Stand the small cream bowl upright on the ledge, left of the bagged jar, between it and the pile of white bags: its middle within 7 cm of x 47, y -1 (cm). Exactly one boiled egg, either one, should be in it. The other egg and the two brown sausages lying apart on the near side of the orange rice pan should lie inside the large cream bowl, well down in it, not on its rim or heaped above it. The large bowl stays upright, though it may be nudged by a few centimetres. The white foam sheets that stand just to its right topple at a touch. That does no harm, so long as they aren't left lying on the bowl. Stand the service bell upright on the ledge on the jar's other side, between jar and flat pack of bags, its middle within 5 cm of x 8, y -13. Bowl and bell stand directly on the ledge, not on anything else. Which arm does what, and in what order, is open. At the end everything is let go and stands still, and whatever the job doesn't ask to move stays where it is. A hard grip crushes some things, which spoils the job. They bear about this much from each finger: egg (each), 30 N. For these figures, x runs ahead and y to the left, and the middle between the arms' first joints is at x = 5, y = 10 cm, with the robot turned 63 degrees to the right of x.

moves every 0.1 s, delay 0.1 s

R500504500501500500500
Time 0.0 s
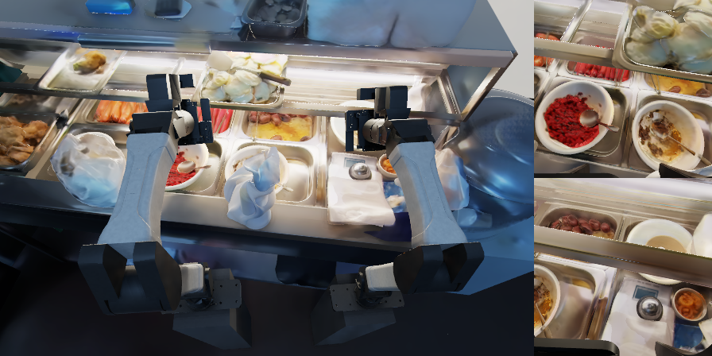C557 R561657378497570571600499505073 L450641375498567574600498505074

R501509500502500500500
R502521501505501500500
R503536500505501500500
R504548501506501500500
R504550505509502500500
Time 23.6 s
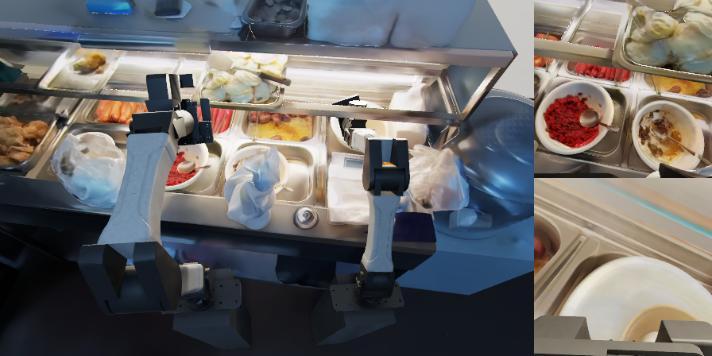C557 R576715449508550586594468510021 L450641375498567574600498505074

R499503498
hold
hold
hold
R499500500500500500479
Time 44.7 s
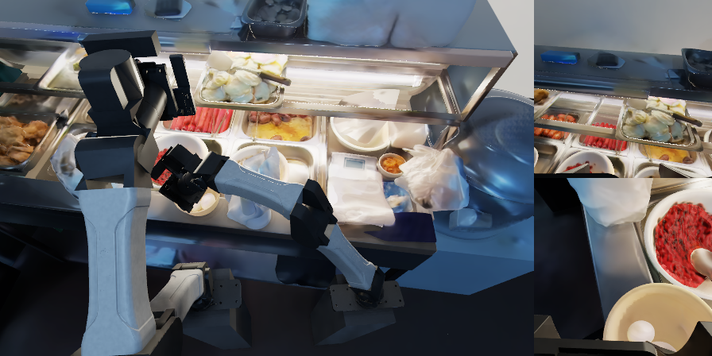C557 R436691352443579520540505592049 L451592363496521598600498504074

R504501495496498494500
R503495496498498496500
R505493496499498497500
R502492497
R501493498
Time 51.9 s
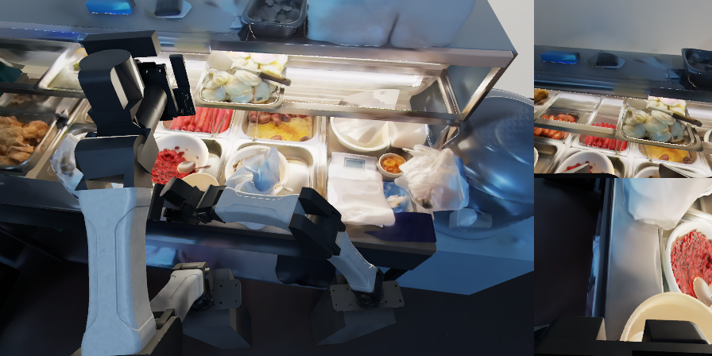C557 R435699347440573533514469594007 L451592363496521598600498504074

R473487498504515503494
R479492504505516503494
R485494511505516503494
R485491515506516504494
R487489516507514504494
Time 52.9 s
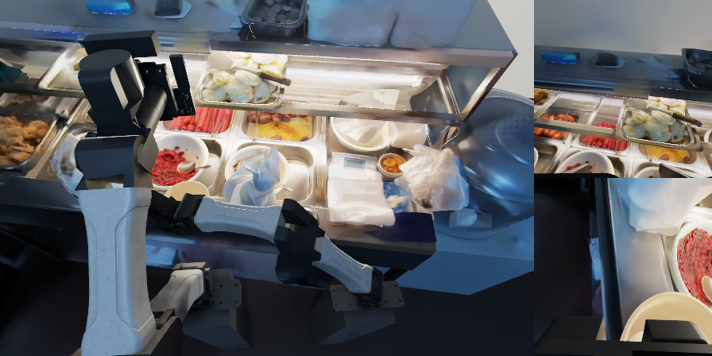C557 R425699342445573540528471592007 L451592363496521598600498504074

R496504510506506501494
R496504510506506501494
R496504510505506501494
R496504510505505501494
R496504509505505501494
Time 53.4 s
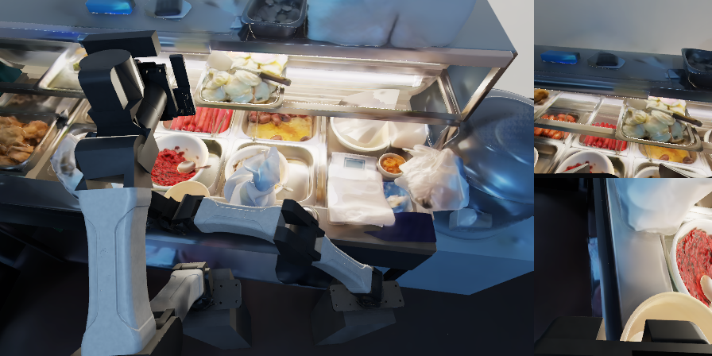C557 R425699342445573540528471591007 L451592363496521598600498504074

R496504509505505501494
R496503510505505501494
R496503509505505501494
R497503508504504501494
R498502505502503500494
R499502503
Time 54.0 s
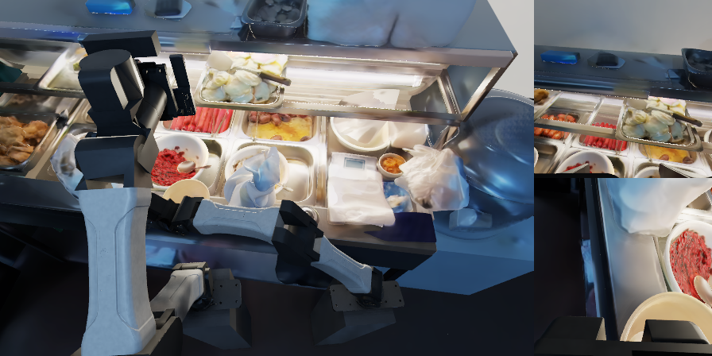C557 R425699343446571545532467589007 L451592363496521598600498504074

hold
hold
R501501499
R501501499
R502501498
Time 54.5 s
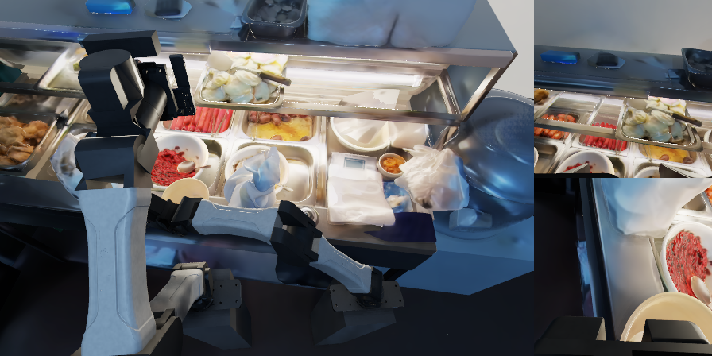C557 R424700344446570547533466588007 L451592363496521598600498504074

R502501498
R501501497
R501501497
R501501497
R502501498
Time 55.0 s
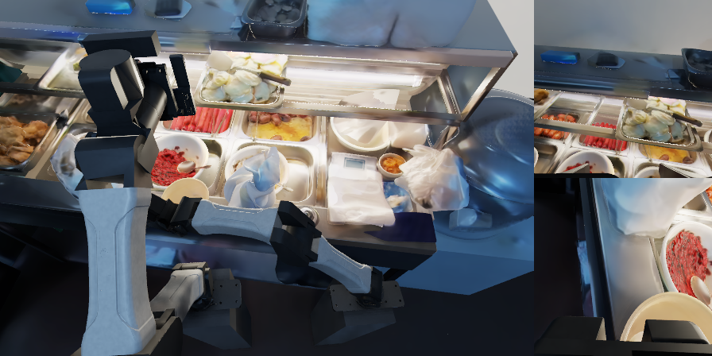C557 R424700344446570547533466588007 L451592363496521598600498504074

R502501499499499499524
R502501498499499499524
R502501498499499499521
R498498499
R497496501
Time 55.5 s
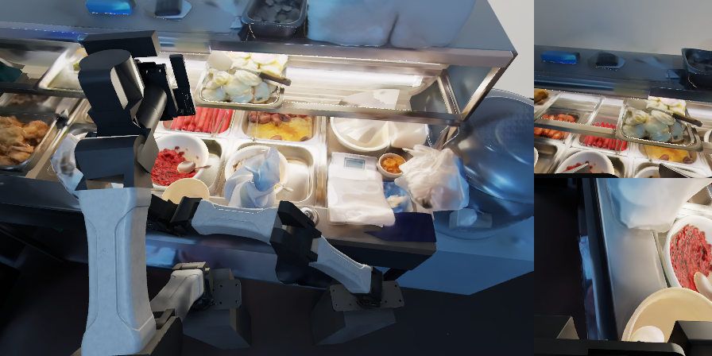C557 R425701344448572546532467589031 L451592363496521598600498504074

R496496502501500503500
R496496502501500503500
R496496501501500503500
R495492501502500503500
R495488500502500504500
R493479500502500506500
R491468499503499508500
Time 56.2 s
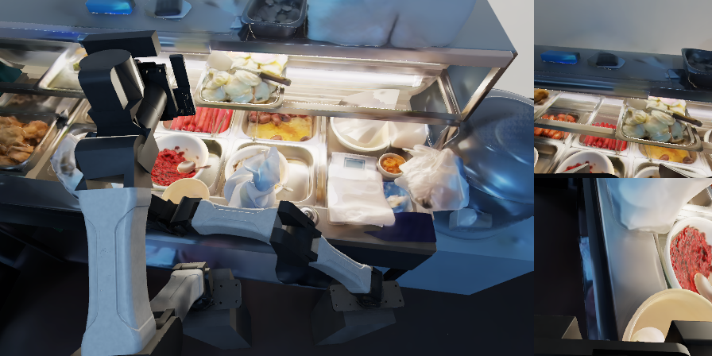C557 R425701344447572546532467589029 L451592363496521598600498504074

R489453496504499512500
R488437494505498515500
R486419487504498520500
R488422488504498519500
R488412484502498523500
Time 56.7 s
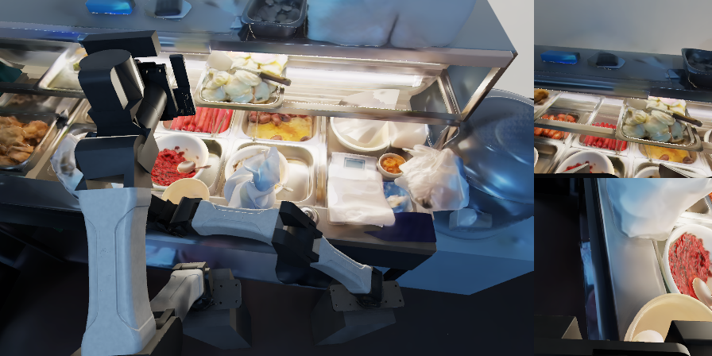C557 R423696342444569546532468589029 L451592363496521598600498504074

R491427488502498520512
R498429481498498522512
R505431473494498524507
R521445471491499519507
R530453473491499516508
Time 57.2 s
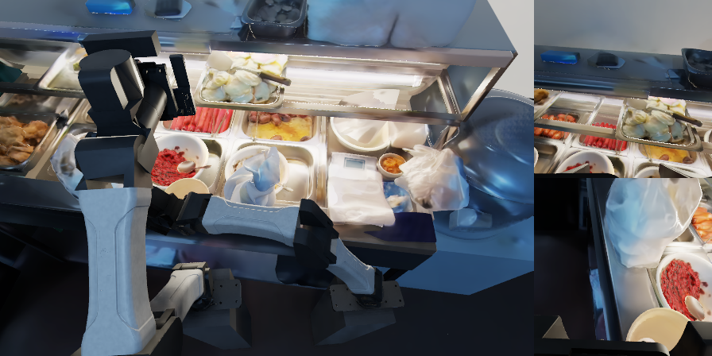C557 R423679336431559543537477590043 L451592363496521598600498504074

R536463477491500513506
R526471485494500510500
R527477488494500508507
R531481488494500507508
R542486485494499506505
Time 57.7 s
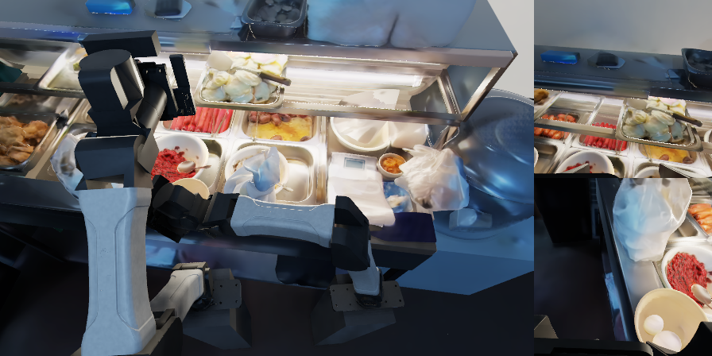C557 R435673329427558536537490592055 L451592363496521598600498504074

R535481490496500506500
R533478493497500508506
R534479493498500509506
R543486490498499508505
R535486492499499507500
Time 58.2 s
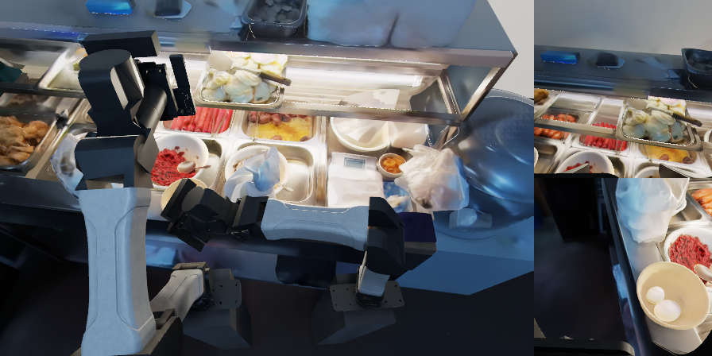C557 R450675324426560531536496593063 L451592363496521598600498504074

R533484492500498509505
R533485491501498510505
R541489489502497509500
R531487492502498508500
R530486495503498509500
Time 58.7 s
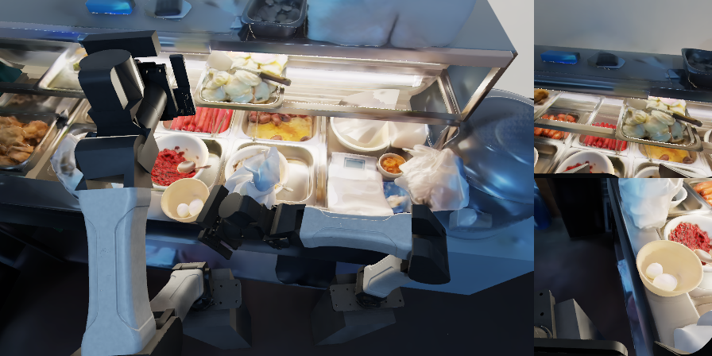C557 R465676320424558528534500594068 L451592363496521598600498504074

R533489497504499509500
R543495495504499508500
R535493497504499506500
R533491500505501507506
R536493503505503506506
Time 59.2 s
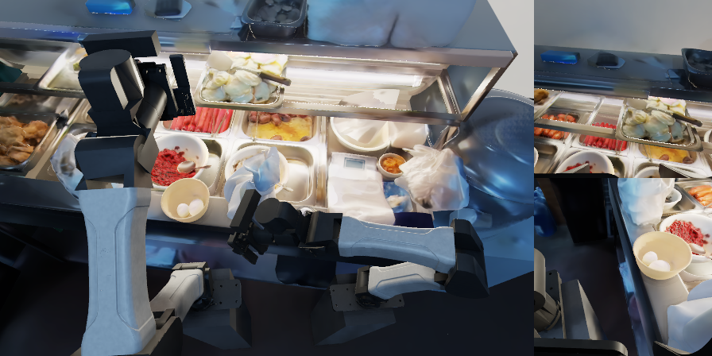C557 R479675318420552528534502594069 L451592363496521598600498504074

R546500504505505505500
R537499504504504504500
R538501506504506502500
R541506509503508500500
R550512510503510499500
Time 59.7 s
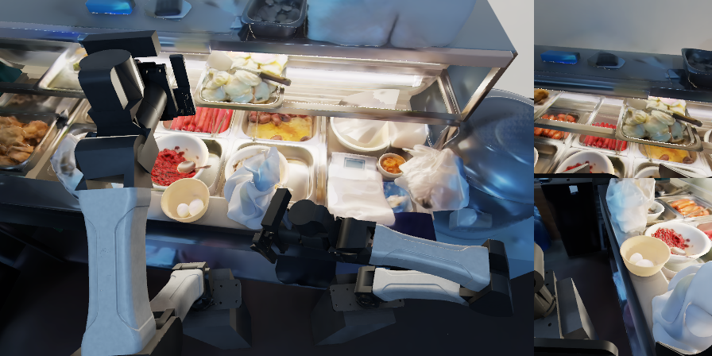C557 R491673320417544535540502592074 L451592363496521598600498504074

R542511508502508498500
R540511510502510497500
R541513514502511497500
R548516517502514497500
R537514511501510496500
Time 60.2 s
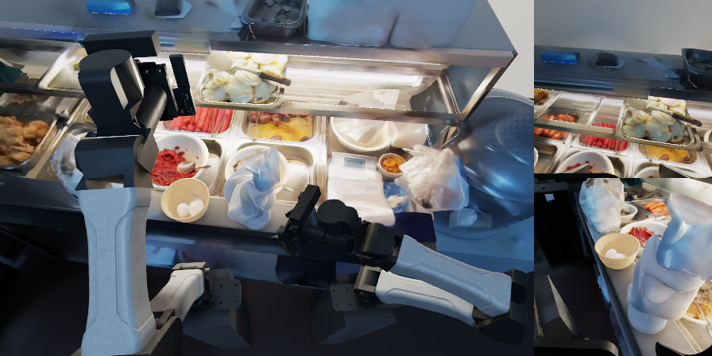C557 R506674326422540548553502584074 L451592363496521598600498504074

R533513511501510496500
R533514516501512497500
R537516519501514497500
R539515522502515497500
R536512522502515498500
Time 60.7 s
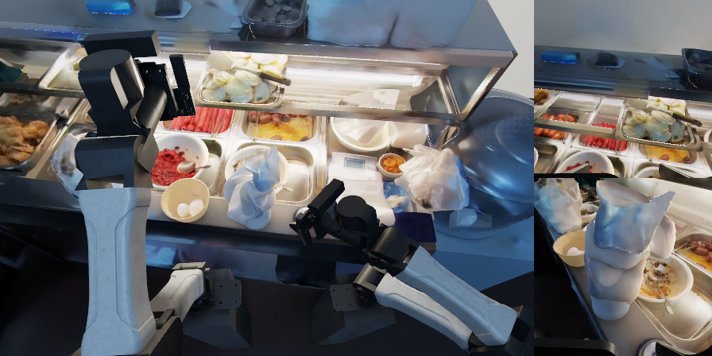C557 R519677335434539564570502572074 L451592363496521598600498504074

R529511519502513498500
R528510521502513498500
R528507525504515499500
R527504526505514500500
R526505528505514500500
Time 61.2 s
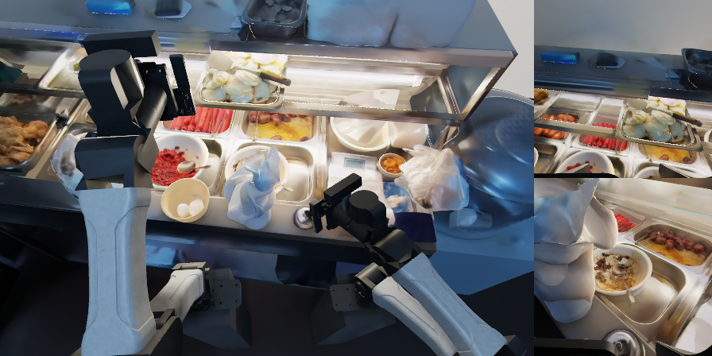C557 R531680344450540577584502554074 L451592363496521598600498504074

R527506531506514500500
R526506533506514500500
R525506535507513500500
R523505537509512500500
R524504540511512500500
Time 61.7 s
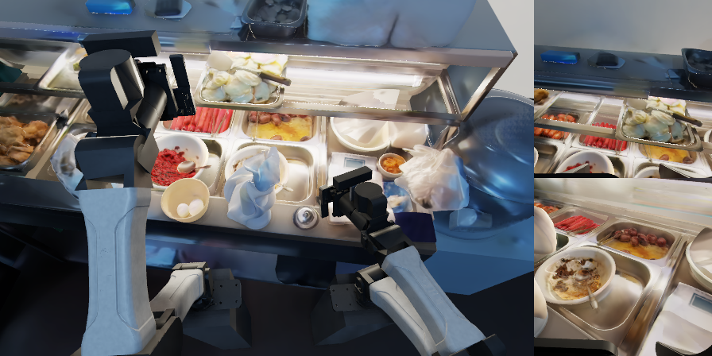C557 R541685357467539586594502534074 L451592363496521598600498504074

R517499529510508500500
R516496531512508500500
R517496535514508500500
R521498539514509500500
R522503541513510499500
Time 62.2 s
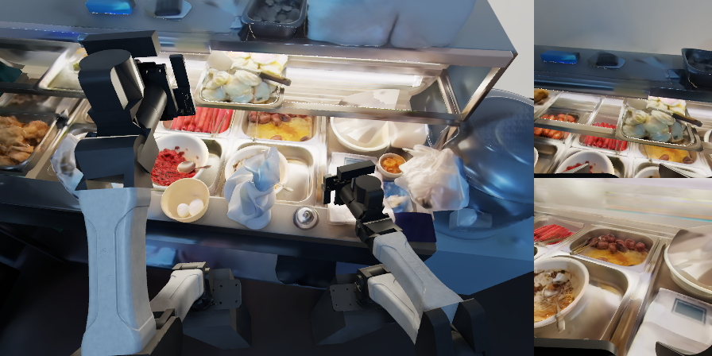C557 R547690369478534591597502523074 L451592363496521598600498504074

R521501541514510499500
R518492537516509500500
R521489538517512499500
R523488540516515499500
R521488534514515499500
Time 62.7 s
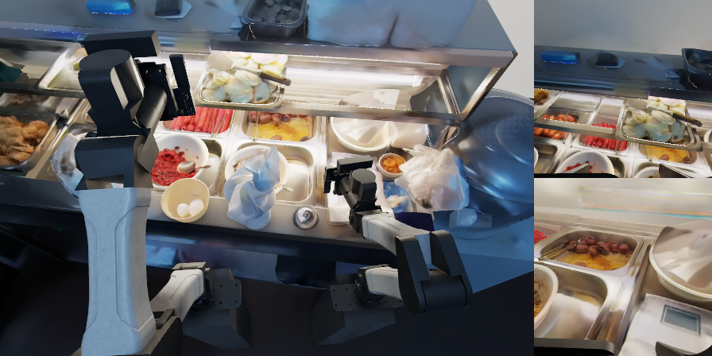C557 R552699383486530594599501514074 L451592363496521598600498504074

R522485538513519500500
R523477545514523500500
R519473540514520500500
R517477535511521500500
R516481529509522500500
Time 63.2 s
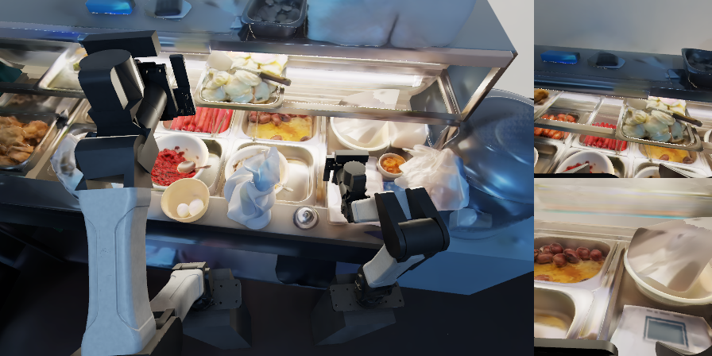C557 R557703396505526597600499495074 L451592363496521598600498504074

R515486528507522501500
R514489524506521501500
R514489518505518501500
R513490515505516500500
R511490512504514500500
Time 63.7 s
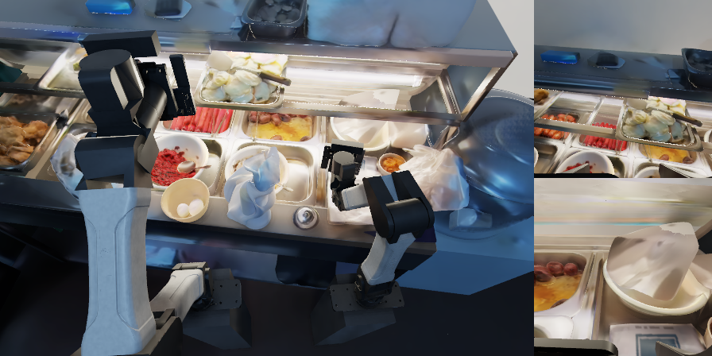C557 R560703405524522594597498475074 L451592363496521598600498504074

R509492511503512500500
R506492508503509500500
R506493508502509500500
R506495507501509500500
R505496508501509500500
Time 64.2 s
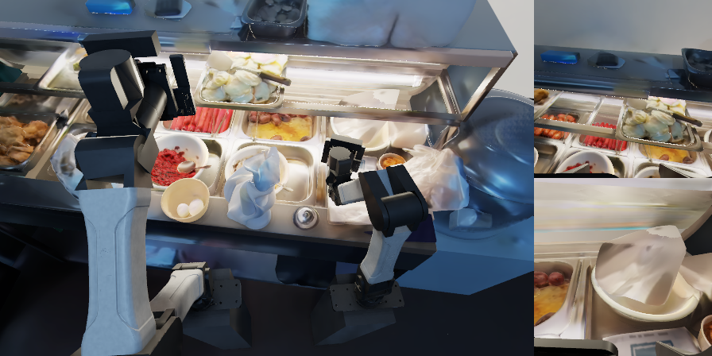C557 R562702409534520592594499466074 L451592363496521598600498504074

R504497505500507500500
R503498502500505500500
R503498500499504500500
R502498500499503500500
R502498500499503500500
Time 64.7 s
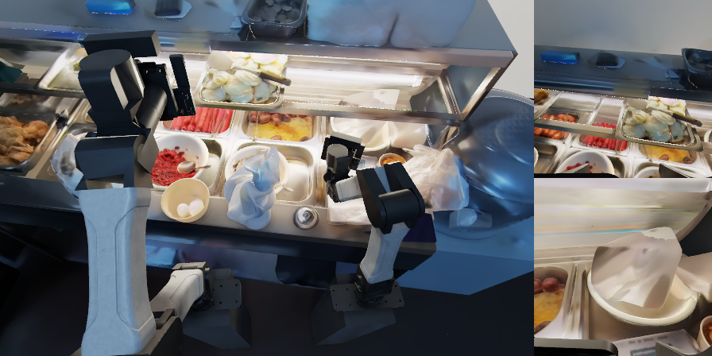C557 R563702410537519591592500462074 L451592363496521598600498504074

R502497500500503499500
R502497500
R501497500
hold
hold
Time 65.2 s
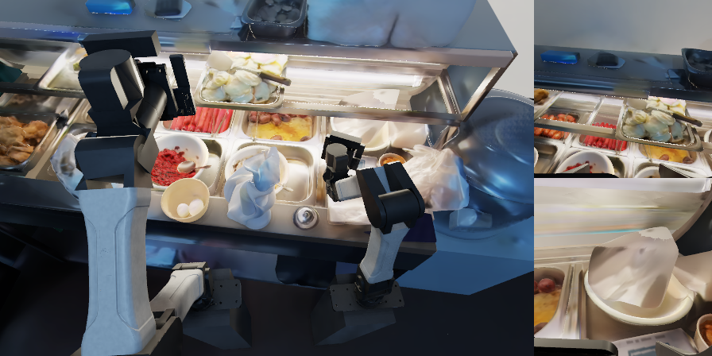C557 R563701410540519590591499459074 L451592363496521598600498504074

hold
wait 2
R499499501499500498500
R498498502498500495500
R498496503496500489500
R498496504495500483500
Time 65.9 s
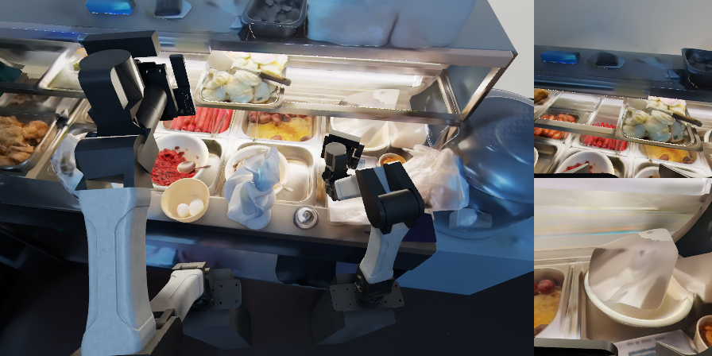C557 R563700411541518590591498459074 L451592363496521598600498504074

R499498504492501478500
R500499504491502475500
R501495504491502473500
R502492504492502472500
R503491504493502475500
